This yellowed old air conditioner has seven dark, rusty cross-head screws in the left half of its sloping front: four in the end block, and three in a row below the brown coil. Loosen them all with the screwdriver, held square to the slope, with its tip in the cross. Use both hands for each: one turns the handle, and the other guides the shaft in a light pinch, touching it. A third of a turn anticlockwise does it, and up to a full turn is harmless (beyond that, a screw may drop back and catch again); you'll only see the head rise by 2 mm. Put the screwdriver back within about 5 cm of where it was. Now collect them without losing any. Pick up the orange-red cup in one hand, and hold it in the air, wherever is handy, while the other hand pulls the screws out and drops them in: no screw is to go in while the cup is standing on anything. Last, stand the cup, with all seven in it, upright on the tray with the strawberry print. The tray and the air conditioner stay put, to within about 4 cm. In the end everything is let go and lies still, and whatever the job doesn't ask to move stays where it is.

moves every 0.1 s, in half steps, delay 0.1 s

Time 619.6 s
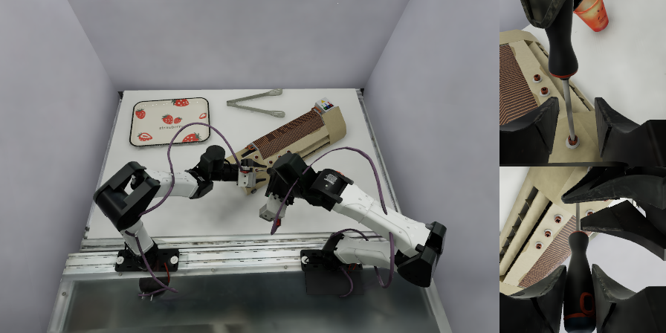C560 R525685353462580546417448521026 L520701361598517506496551414034

R520480490462602564490 L508494512
R517482486454616571490 L510494511500496500500
R510480483450626576490 L509494509499498502500
R504480482446630579490 L508492506
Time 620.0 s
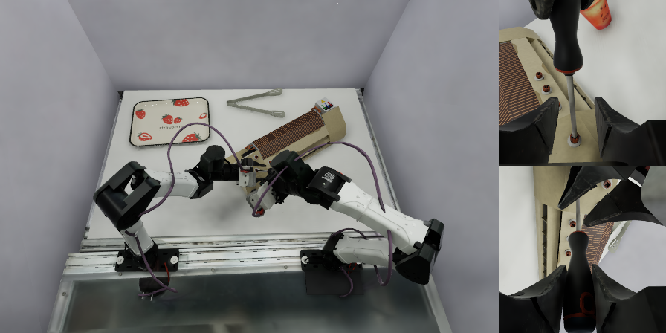C560 R525685353460578548449438559026 L520701362598517508498551414034

R496476480443634581490 L502490505498502504500
R491472481442636583490 L496490505
R482468481441636585490 L490482508
R479464484442636588490 L489474506
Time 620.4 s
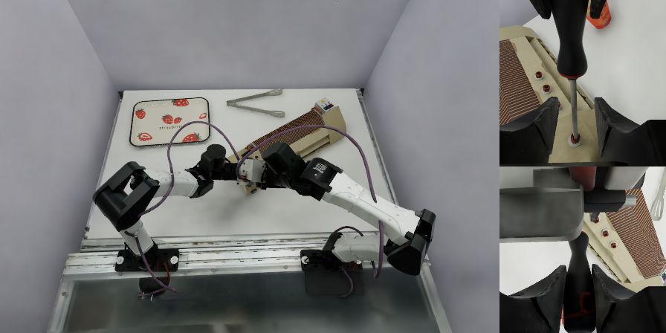C560 R523684353465578552515449585026 L520701362598519507497550413034

R471458487442634592490 L486472511
R463452490444634593490 L485470513
R457446493445634596490 L487472514
R450442499448634599490 L488472512501504498500
